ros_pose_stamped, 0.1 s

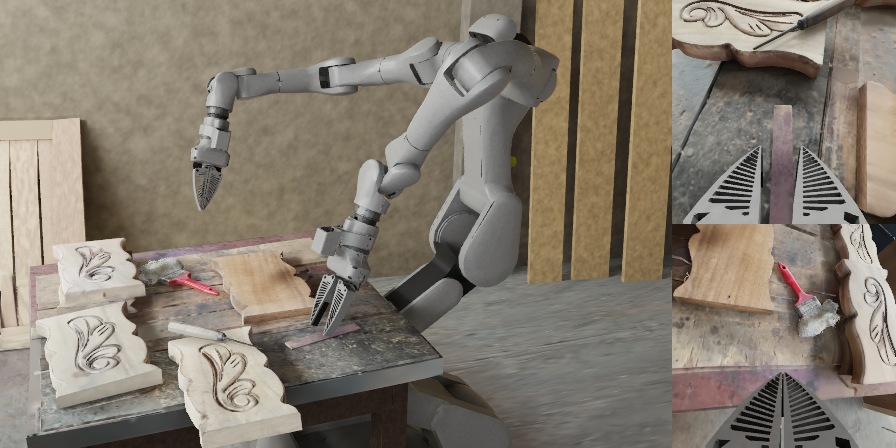R 638 -362 124, 29 34 -89, 95 0 31, 0. L 498 225 28, 42 9 -90, 21 -98 0, 47. Camera 1000 1686 821, -32 -88 -34, -94 34 0
right_pose: {position: {x: 0.6379, y: -0.3622, z: 0.1239}, orientation: {x: -0.669, y: -0.706, z: -0.231, w: 0.010}}
right_gripper: {position: 0.0000}
left_pose: {position: {x: 0.4983, y: 0.2250, z: 0.0281}, orientation: {x: -0.970, y: -0.101, z: -0.221, w: 0.024}}
left_gripper: {position: 0.0465}

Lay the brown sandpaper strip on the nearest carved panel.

right_pose: {position: {x: 0.6380, y: -0.3624, z: 0.1240}, orientation: {x: -0.669, y: -0.706, z: -0.231, w: 0.010}}
left_pose: {position: {x: 0.4992, y: 0.2250, z: 0.0228}, orientation: {x: -0.970, y: -0.101, z: -0.222, w: 0.024}}
left_gripper: {position: 0.0473}
